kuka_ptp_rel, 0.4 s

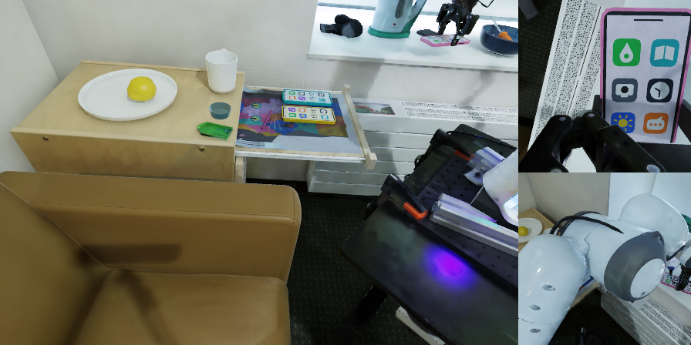R joints -42 49 -17 -84 16 130 54, 394 -587 100, -4 2 -100, 87 -49 -4, 73. Camera 99 624 490, 47 -51 -72, -69 -72 6

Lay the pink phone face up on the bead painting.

PTP_REL {A1 1.40, A2 -5.22, A3 2.29, A4 -9.06, A5 -2.47, A6 4.32, A7 -8.15}
GRIP(32.9)
